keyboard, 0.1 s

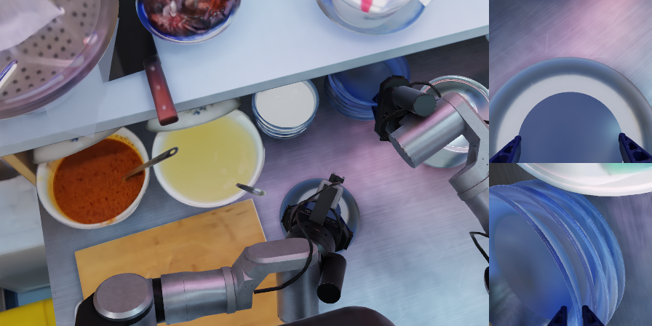R 272 968 515, -1 81 59, -6 59 -80, 13. L 159 1026 301, 30 71 63, 91 -1 -41, 69. Camera 1084, 0 93 37, 100 0 0

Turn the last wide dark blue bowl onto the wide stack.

R> r3 s2 L> r4 s1 x25
